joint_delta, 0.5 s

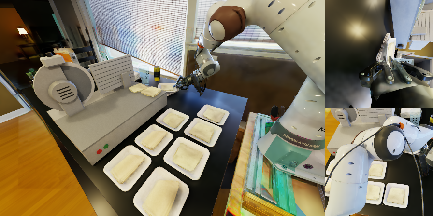R joints -5 55 -37 -104 110 101 -50, 642 -247 42, 72 52 -47, 39 26 88, 17. Camera 198 494 473, 50 -63 -59, -80 -60 -4

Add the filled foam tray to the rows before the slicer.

R509498499498500521509501
